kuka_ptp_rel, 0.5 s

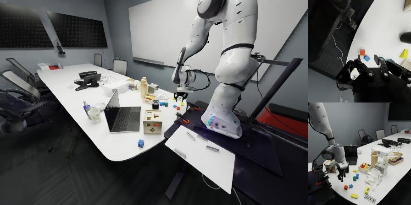R joints -18 22 -4 -156 23 177 7, 329 -170 122, -2 1 -100, 79 61 -1, 56. Camera 1 611 610, 55 -64 -54, -75 -66 3

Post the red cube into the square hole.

PTP_REL {A1 -4.76, A2 4.35, A3 2.57, A4 2.03, A5 -0.49, A6 3.22, A7 -2.14}
GRIP(56.7)
